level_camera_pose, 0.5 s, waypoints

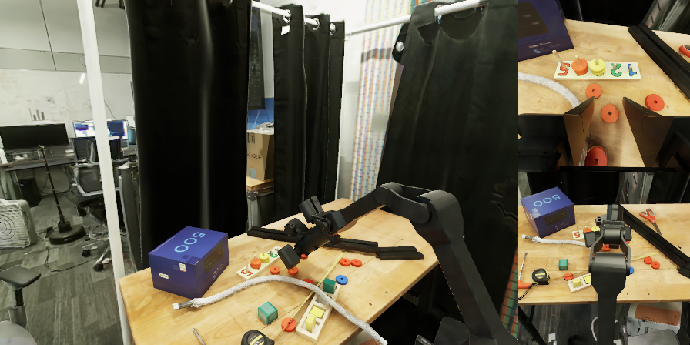R 87 480 741, -51 72 48, 68 0 73, 43. Camera 541, -1 25 97, 100 3 0
R522620435449572548568500573043

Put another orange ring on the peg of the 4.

R525621434449572548568500573044
